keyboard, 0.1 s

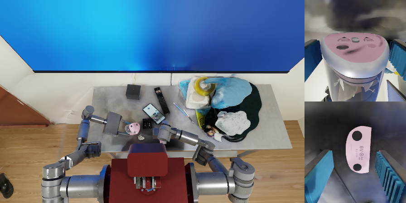R 87 1273 343, 0 100 0, -100 0 -1, 48. L -150 1276 413, 86 51 -11, 14 -3 99, 72. Camera 1311, 1 90 44, 100 -1 0

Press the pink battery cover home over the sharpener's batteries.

R> d1 f2 w1 L> x41
